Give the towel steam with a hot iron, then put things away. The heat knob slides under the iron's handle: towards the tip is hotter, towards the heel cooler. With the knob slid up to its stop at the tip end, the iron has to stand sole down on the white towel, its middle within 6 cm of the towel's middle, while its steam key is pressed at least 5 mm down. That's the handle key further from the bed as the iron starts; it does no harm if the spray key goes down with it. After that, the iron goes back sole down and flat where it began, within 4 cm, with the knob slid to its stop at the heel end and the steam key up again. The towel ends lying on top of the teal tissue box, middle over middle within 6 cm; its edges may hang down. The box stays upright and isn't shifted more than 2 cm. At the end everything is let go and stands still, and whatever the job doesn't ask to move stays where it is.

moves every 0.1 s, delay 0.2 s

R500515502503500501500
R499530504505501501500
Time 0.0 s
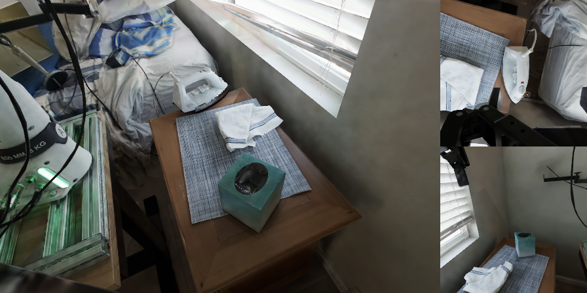C547 R467518425473596502445483582087e396435345

R499543506507501502500
R498538503506501502500
R498539503507501502500
R499540503508501501500
R498544504510501501500
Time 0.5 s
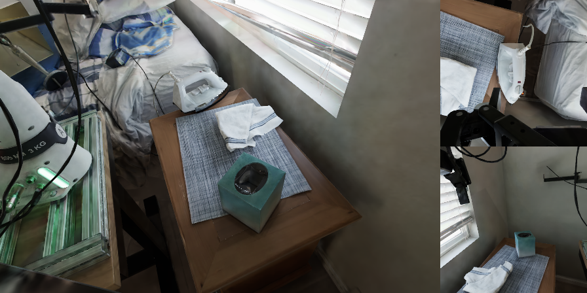C547 R467528427472596507447478582087e397435346

R498535501508501501500
R498537501508501501500
R499538503508501501500
R498543504509501501500
R499535502507501501500
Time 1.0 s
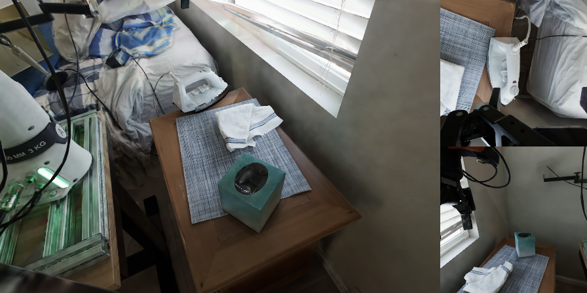C547 R466542429471594517449470580087e400436347

R499537502507501501500
R499539504508501501500
R499544505509501501500
R499536503507501501500
R500538503507501501500
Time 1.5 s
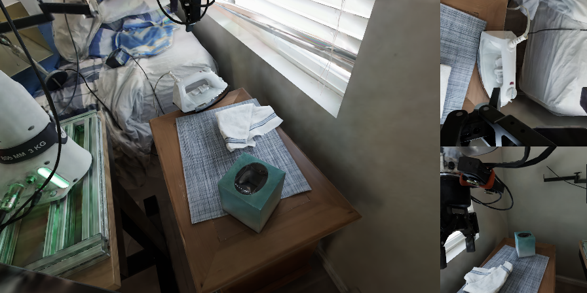C547 R466557432469592526451461578087e404437350

R500539504507501500500
R500544505508501500500
R499535504506500500500
R499538504506500501500
R500539506507500501500
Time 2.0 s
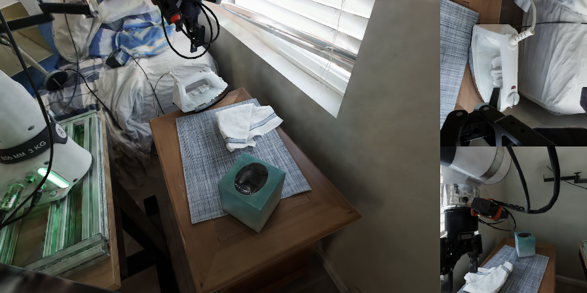C547 R465572433468588535453453575087e412440356

R500542507508501500500
R500536506507501500500
R500533505506500500500
R502527505506500500500
R504523506506500500500
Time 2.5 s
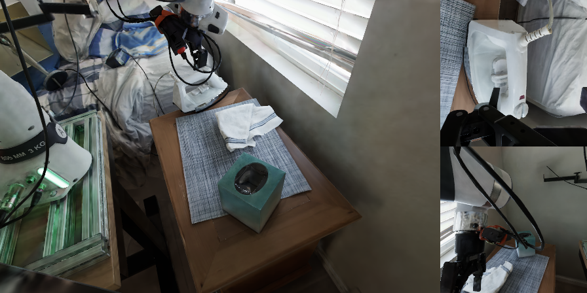C547 R464586435467585542455447572087e420444361

R506519506505501500500
R506517506504501500500
R506514506504501499500
R505511505504500499500
R504510505503500499500
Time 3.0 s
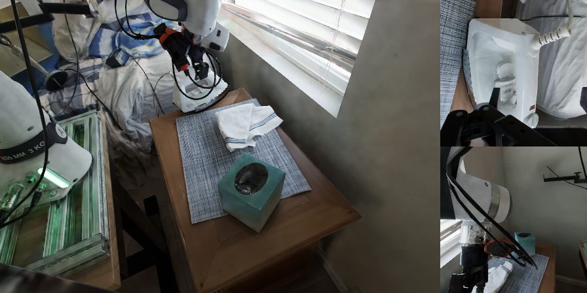C547 R464594436467582546456443570087e426448365

R504509504503500500500
R505509504503501500500
R505507504503501499500
R505505503
R504502502
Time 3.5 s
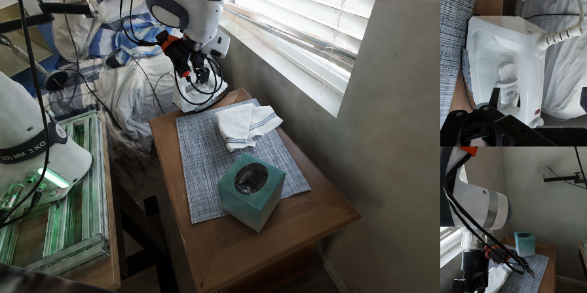C547 R464598437466581548456441568087e429451366

R504500502
R504499502
R504499502
R504499501
R503500501
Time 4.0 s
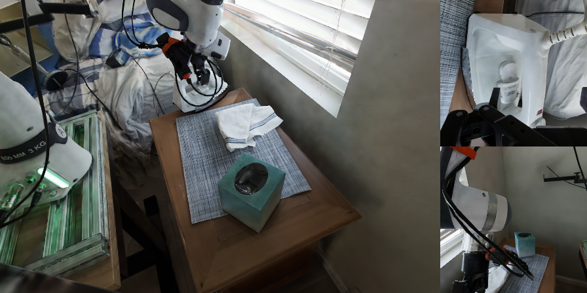C547 R464599437467581549456441568087e430451367

hold
hold
hold
hold
hold
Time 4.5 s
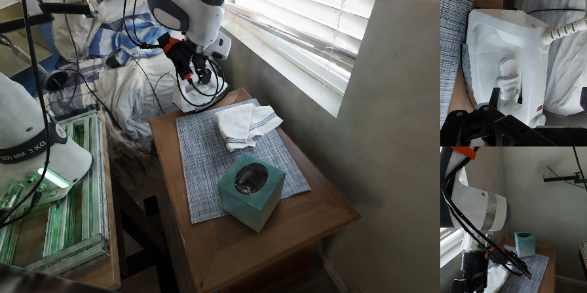C547 R465599437468580550456441567087e431452366

hold
R493511505
R487523511
R481533515499499501500
R479539518
R486531514
R490525513
